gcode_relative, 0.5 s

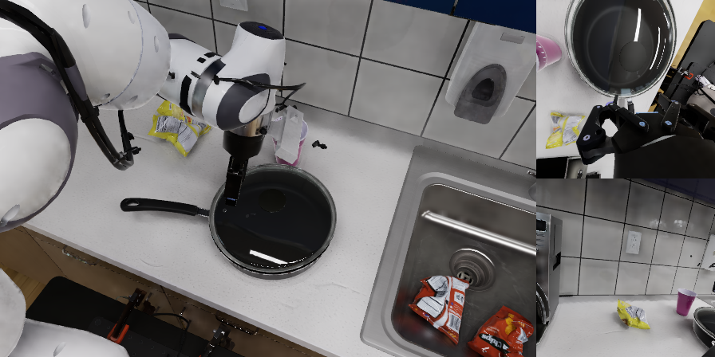R 444 -48 155, -21 9 -97, -95 -26 18, 87. Camera -6 -304 873, 56 23 -80, 38 -93 0

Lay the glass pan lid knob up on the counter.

G91 G1 X11.2 Y-36.6 Z0.4 A-3.0 B-5.5 C-2.7 S87.4
